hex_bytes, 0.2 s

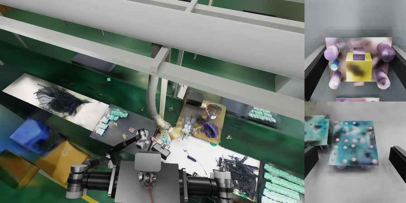R 127 1411 471, 48 59 65, 81 0 -59, 64. L -87 1358 466, 1 100 0, -37 0 -93, 51. Camera 1434, 0 82 57, 100 0 0

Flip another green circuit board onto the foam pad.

8047E67EA80E8048019F07FF7EF7F68067FB802233
